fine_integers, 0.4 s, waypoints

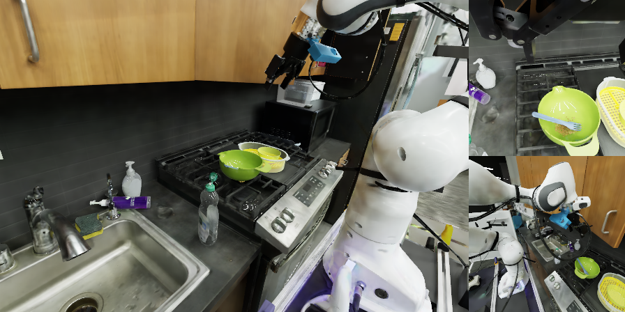R 386 -156 634, 41 -2 -91, -8 -100 -1, 88. Camera 0 515 727, 56 -72 -41, -76 -64 9
38583,-15619,63362,30618,-1182,6576,8804

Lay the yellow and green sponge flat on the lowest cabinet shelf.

44892,-15007,60770,26797,-3987,5081,8805
